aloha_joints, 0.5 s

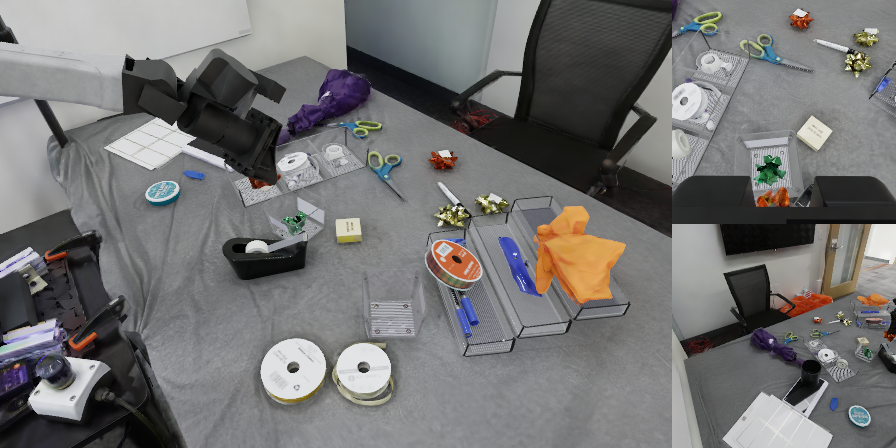R joints -20 119 101 -31 -18 -20, 510 -144 180, 69 8 -72, 12 -99 0, 10. Camera 265 -733 624, 40 63 -67, 81 -58 -6
[-0.349, 2.082, 1.766, -0.533, -0.317, -0.346, 0.13]

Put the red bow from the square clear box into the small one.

[-0.341, 2.048, 1.723, -0.560, -0.358, -0.382, 0.09]
